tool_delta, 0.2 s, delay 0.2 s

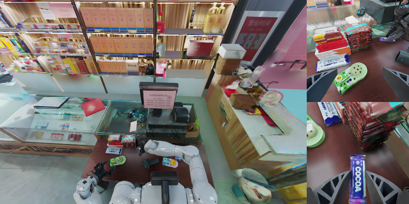R -124 1187 488, -47 84 27, 48 -1 88, 24. L -361 1075 318, 31 59 75, 93 -1 -38, 90. Camera 1290, 0 72 70, 100 0 0

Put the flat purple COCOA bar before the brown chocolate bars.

R545458550495500509476
